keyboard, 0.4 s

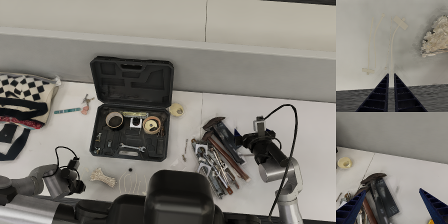R 351 1152 350, -16 62 77, 98 3 18, 103. L -412 1332 115, 1 100 5, 99 0 -15, 12. Camera 1355, 1 94 35, 100 -1 0

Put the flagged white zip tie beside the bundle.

L> r59
